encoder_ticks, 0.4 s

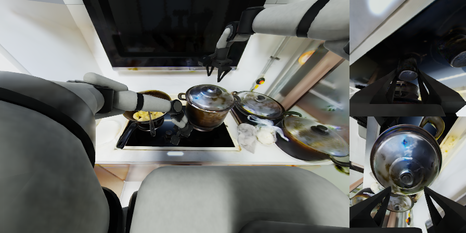R joints -97 29 -78 -58 13 -5 -86, 585 -151 335, 2 0 -100, 91 42 2, 77. L joints -68 26 -89 -92 -70 -39 -37, 429 3 33, 18 -11 -98, 53 85 0, 45. Torso joints 602. Base. Camera 64 61 561, 70 0 -71, 0 -100 0
940,2376,1161,1387,2195,1995,1071,77,1272,2340,1036,1003,1249,1606,1632,45,602,0,0,2048

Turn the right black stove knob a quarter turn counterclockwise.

938,2376,1159,1387,2197,1994,1065,78,1275,2340,1036,1006,1251,1606,1632,0,602,0,0,2048
